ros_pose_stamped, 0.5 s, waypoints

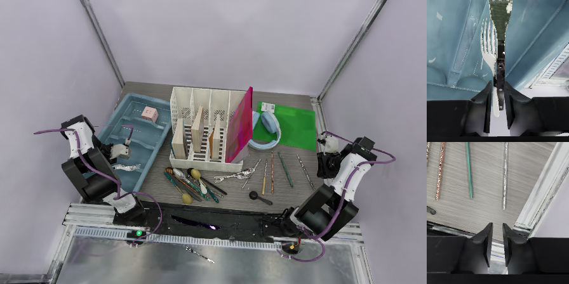R 199 -429 144, 39 13 -91, 30 -95 -1, 17. L 165 466 125, -11 -16 -98, -95 -27 15, 18. Camera -185 -2 978, 51 2 -86, 7 -100 2
right_pose: {position: {x: 0.1990, y: -0.4293, z: 0.1441}, orientation: {x: -0.967, y: -0.146, z: -0.206, w: 0.036}}
right_gripper: {position: 0.0175}
left_pose: {position: {x: 0.1648, y: 0.4656, z: 0.1249}, orientation: {x: 0.797, y: -0.596, z: 0.002, w: 0.098}}
left_gripper: {position: 0.0178}

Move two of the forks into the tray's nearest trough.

right_pose: {position: {x: 0.1992, y: -0.4290, z: 0.1438}, orientation: {x: -0.967, y: -0.143, z: -0.206, w: 0.036}}
right_gripper: {position: 0.0176}
left_pose: {position: {x: 0.1594, y: 0.4552, z: 0.0809}, orientation: {x: 0.775, y: -0.610, z: -0.001, w: 0.161}}
left_gripper: {position: 0.0000}
